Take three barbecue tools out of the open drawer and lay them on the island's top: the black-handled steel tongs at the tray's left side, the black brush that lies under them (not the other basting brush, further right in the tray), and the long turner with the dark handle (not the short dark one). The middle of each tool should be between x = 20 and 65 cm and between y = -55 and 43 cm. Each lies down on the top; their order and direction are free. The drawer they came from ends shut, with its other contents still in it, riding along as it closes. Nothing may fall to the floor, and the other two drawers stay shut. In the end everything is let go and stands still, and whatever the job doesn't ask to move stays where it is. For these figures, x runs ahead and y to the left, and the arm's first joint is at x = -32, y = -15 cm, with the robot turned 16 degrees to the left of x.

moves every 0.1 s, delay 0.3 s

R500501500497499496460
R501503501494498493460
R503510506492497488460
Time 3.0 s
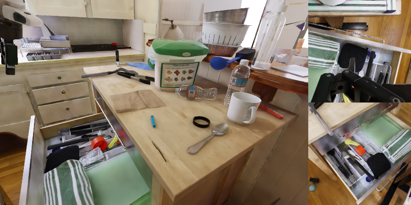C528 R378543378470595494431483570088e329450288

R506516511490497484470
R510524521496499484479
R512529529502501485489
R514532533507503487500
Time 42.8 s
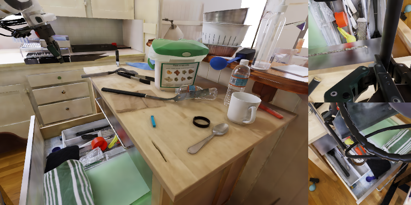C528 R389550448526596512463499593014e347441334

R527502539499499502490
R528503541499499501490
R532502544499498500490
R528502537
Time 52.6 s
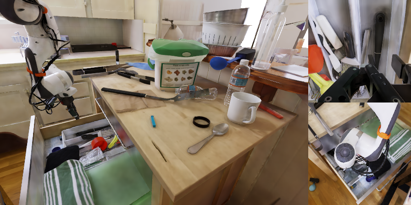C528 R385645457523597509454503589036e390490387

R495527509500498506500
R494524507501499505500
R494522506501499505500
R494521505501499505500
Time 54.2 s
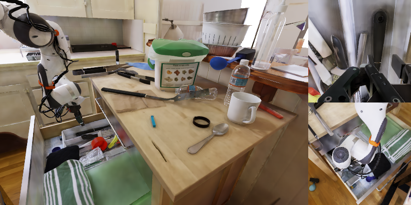C528 R387660462519598508453501588036e392506391

hold
R500498501
R500498501
hold
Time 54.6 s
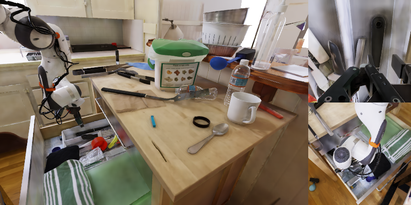C528 R386662462517598509453500588036e392507391

hold
hold
R501499499
hold
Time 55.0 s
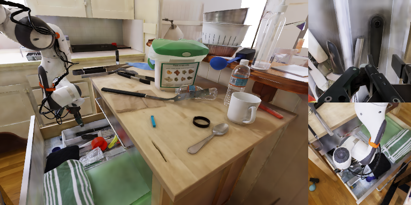C528 R386662462517598509453500588036e392507391

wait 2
R503503499503499501500
R505507498506499503500
R508513498510498504500
R510518497512498505500
R508525499510498505500
R505530503508498504500
R500525506505499503500
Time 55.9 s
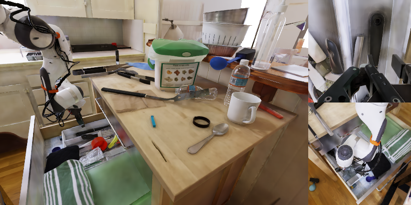C528 R388663462514598517451492587036e393509391

R498525509504500502500
R498523510
R499522510
R499518508
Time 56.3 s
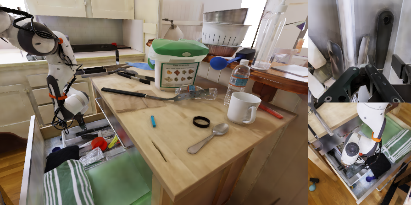C528 R390669461511597522451486586036e394514391

R499516506
R499515505
R499515505
R499515505
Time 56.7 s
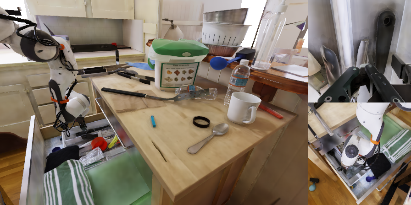C528 R390674463511597523451485586036e394519391

R499515505
R498514504
R498511504
R498509502
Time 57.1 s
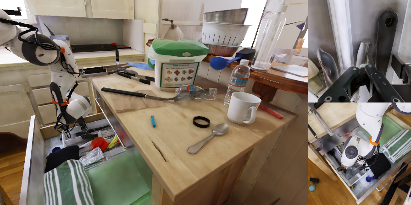C528 R391676464511597523452485586036e394522392

R498508501
R498506501
R498506501
R498505501
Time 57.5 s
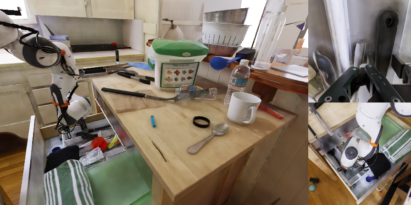C528 R391678464511597524452485586036e394524392

R499504501
R499502501
hold
hold
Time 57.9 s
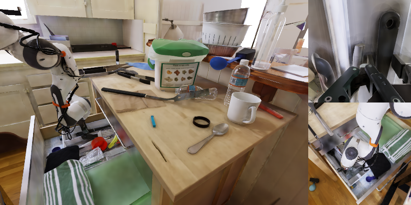C528 R390679464510597524451484586036e394525392

hold
R499501499500500500464
R499501499500500500464
R499501499500500500467
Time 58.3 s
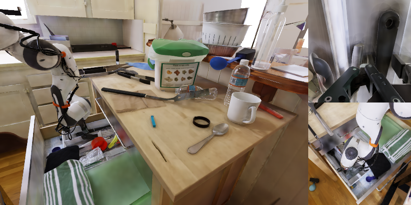C528 R390679465510597524451484585036e394525392

R500498498500500500476
R500498498500500500477
R500498498499500500477
R500498498
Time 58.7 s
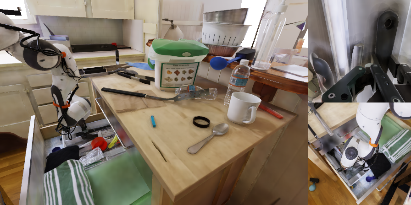C528 R390679465510596524450484585023e394526391

R500498498
R500498498
R500498498
R498488495
R497478493
R494465490
R493453487498501499490
R489440483494503497490
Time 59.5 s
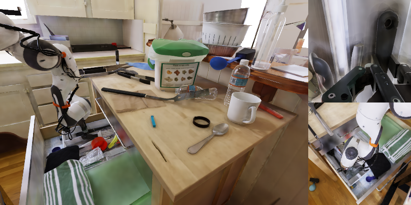C528 R390679465510597524450484585023e394524391

R485432479489504495490
R485435477486504493490
R484439474485503492490
R491456475489501494490
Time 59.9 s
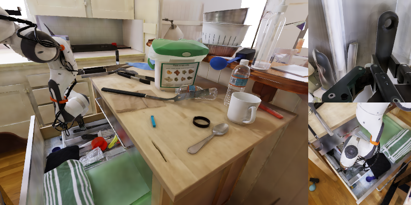C528 R386669464509597522451485586023e393515391

R498471477492501495490
R504483480495501496490
R506489483496501497490
R506491487497501497490
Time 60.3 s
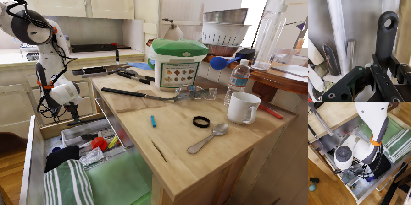C528 R381656462514598512452496588023e391503391

R506490490498501497490
R505490493
R504491496
R503494498
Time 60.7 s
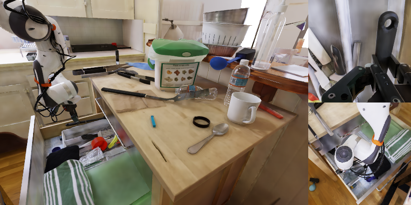C528 R381656459515598509452499588023e391500390

R501498499
hold
R498503501
R498503502
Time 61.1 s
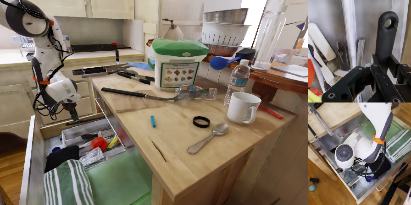C528 R383653458517598509452500588023e390497389

R498502503
R499502503
R500502503
R501502503
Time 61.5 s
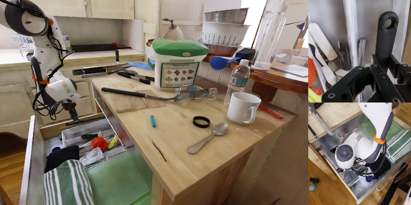C528 R382653457517598509453501588023e390497389

R501502503
R501502503
R500502503
R500502502
R499502501
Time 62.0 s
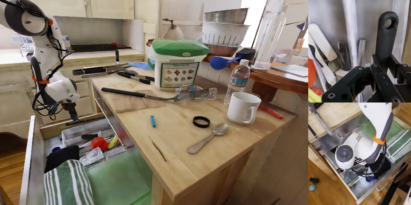C528 R383653457517598509453500588023e390497389

R499503501
R499503500
R499502501
hold
hold
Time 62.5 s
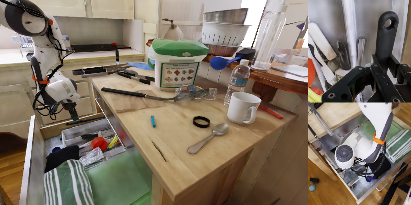C528 R383653458517598509453500588023e390497390

hold
hold
R492490494499503502490
R484481487499507503490
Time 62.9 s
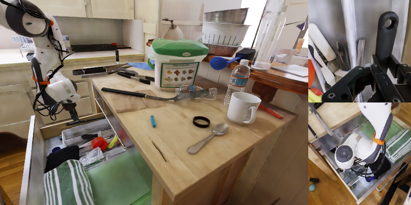C528 R383654458517598509453500588023e390497390

R475475477498512504490
R470470467498516504490
R472470463497517504490
R474467459497519503490
R475466457497521503490
R481469461497518502490
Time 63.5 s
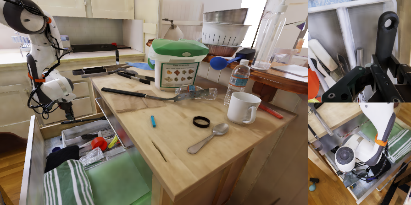C528 R374650454513599507465498594023e388493389

R482463459498520501490
R483458458498523501490
R485447455499526500490
R488437454499527499490
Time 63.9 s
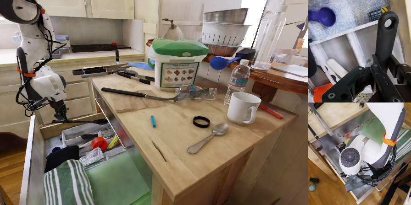C528 R367644446510599503483499598023e386485386

R497425455499526497490
R504439463498518496490e476440456
R510434463498517494490e471438448
R515430464497516492490
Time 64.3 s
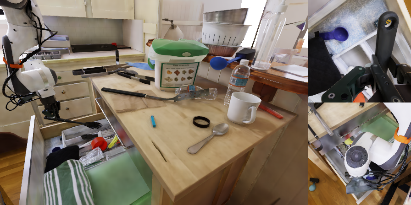C528 R360632438508600500509499600023e382473380

R517421465497516491490
R517437471497510492490
R523435472497508492490
R527434472497509492490
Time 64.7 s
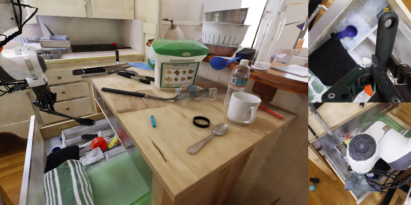C528 R362614433512599497527500596023e376459368

R533428474496509492490
R538423477496508491490
R543422481496506491490
R546424484496505492490
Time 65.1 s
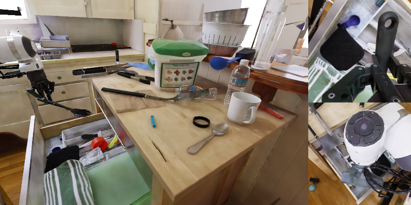C528 R367596430516598493537500593023e366448353

R551430491497502493490
R555435498497500495490
R554450503497498498490
R551463506497497500490
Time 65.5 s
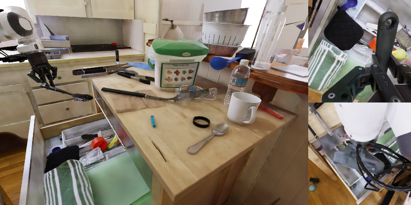C528 R378574429523597490543499590023e355442340

R547473508497496501490
R533483505497497502490
R533488508497495502490
R536491512497494502490
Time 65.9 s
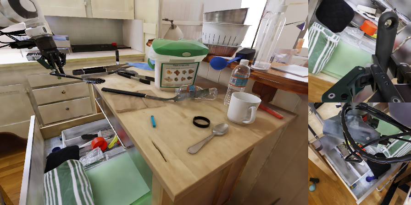C528 R393561432527596491541497591023e353441335

R542491515497493502490
R537494512497494502490
R540497513497493502490
R541499516497492502490
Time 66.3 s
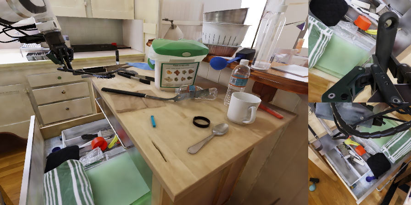C528 R402556436526596493537497593023e356441337

R546499519497491502490
R538500515497493502490
R539507516497492502490
R539513517497492503490
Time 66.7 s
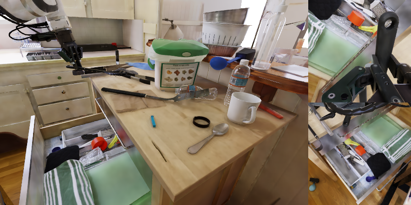C528 R412555441525597495531497595023e362443341

R542517519498490503490
R535514516498492502490
R530520513499494502490
R523524511499495501490
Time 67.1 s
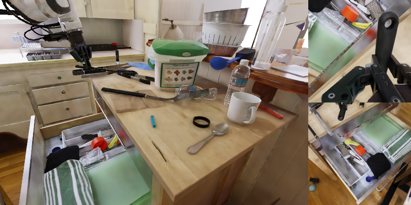C528 R422557447523597496525498597023e370445346

R519525509499495501490
R517524507499495501490
R515519505499496500490
R513515503500497500490
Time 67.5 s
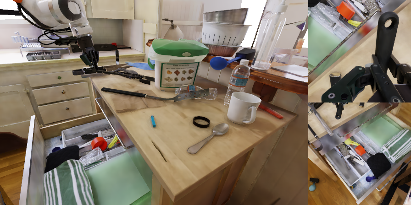C528 R428563450521598496521499598023e377449351

R511512502
R510510501
R509509500
R509509500
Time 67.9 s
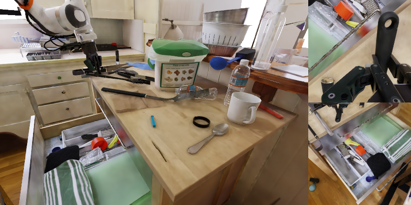C528 R430569452520598496520500598023e380451353

R508510499
R508509499
R508506499
R507503499
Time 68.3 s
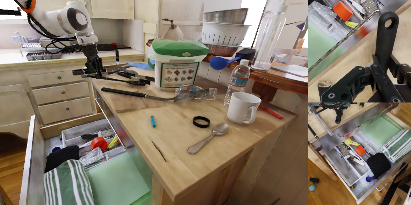C528 R430572452520598497519500598023e382452354

R507501499
R507500499
R507500499
R506501499
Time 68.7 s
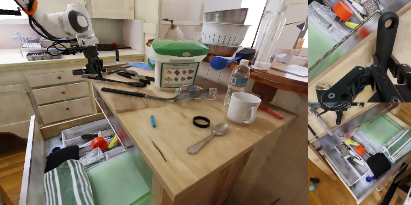C528 R430573452519598497518500598023e382453355

R504501499
R502501500
hold
hold
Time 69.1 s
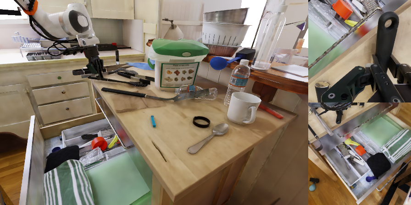C528 R432573452521598496518500598023e383453355

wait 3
R499500500500499500523
R499499500500499500523
R499499500500499500523
R499499499500499500516
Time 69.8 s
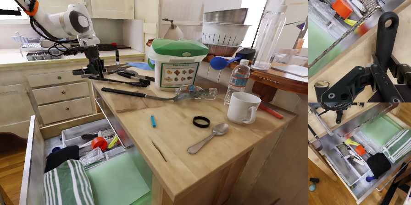C528 R432573452521598496518500598023e383453355

R499499499499500500508
hold
R494486498499499500500
R488473497
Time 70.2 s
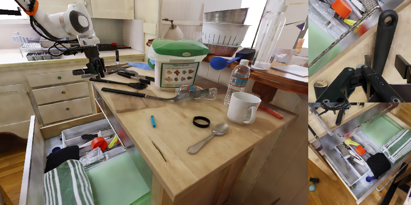C528 R432573452521598497518499598046e383453355

R476468492499497501500
R465466486499496502500
R456469479499494503500
R464479477498495503500
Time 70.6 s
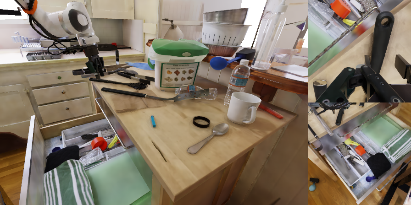C528 R430569454522598498517499599046e381452354

R462490473498495503500
R460499471498494503500
R454505471498493504500
R462504475499494503500
